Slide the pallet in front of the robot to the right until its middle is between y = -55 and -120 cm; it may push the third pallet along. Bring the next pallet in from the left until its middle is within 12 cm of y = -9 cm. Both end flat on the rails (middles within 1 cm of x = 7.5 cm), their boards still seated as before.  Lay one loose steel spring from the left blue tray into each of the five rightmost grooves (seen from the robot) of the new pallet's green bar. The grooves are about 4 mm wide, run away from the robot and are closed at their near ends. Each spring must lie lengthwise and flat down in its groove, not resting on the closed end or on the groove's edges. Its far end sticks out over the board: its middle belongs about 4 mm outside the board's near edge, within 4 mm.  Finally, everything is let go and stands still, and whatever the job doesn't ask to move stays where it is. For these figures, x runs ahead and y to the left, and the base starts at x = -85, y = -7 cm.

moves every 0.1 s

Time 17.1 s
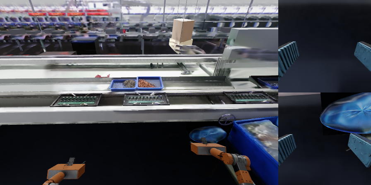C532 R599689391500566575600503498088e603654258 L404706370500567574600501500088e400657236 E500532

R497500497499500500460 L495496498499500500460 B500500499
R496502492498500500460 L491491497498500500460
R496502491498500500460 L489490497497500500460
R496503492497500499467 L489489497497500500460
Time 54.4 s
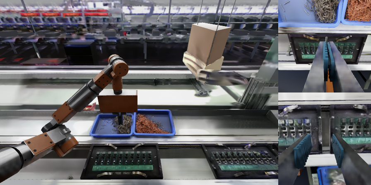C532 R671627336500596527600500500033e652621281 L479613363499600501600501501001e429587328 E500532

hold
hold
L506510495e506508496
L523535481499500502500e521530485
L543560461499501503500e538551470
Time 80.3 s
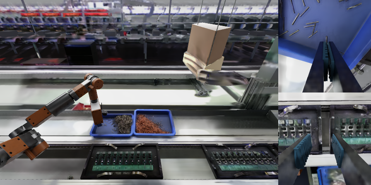C532 R670627336500596527600500500033e652621281 L444639386499600499540500408001e401592327 E500532

L516468485501483500500
L524469476501483500500e521506499
L529470470500483500500e528509498
L533471469500483499500
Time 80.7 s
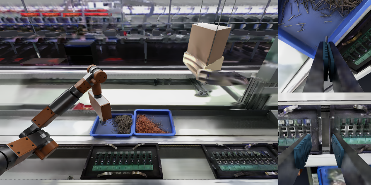C532 R670627336500596527600500500033e652621281 L454626375499600500564501423001e410593328 E500532

L531470469500483499500
L531469468500483499500
L532470469501483499499
L519483483501468500499
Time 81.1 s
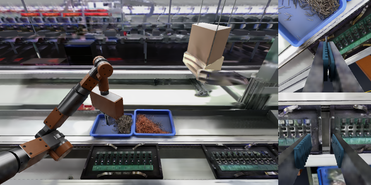C532 R671627336500596527600500500033e652621281 L466613363499600501585501448001e423593327 E500532

L506496497500452500499
L502501499499473499499e518508493
L502501499500496499499e508504497
hold
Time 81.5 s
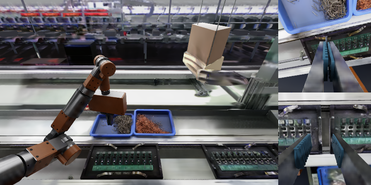C532 R671627336500596527600500500033e652621281 L467613362500600500598500479001e429596324 E500532

hold
hold
L506509495500499501499e504506497
L521533481499495502499e513525486
L538557463499490503499e524545472
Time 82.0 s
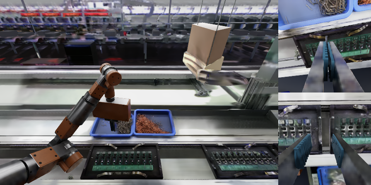C532 R671627336500596527600500500033e652621281 L473623357497600500599503485001e433603320 E500532

L550567446500489502499e530555460
L554562437500490499499e530553453
L547546441499492497499e526542456
L531526460499495497499e517525471
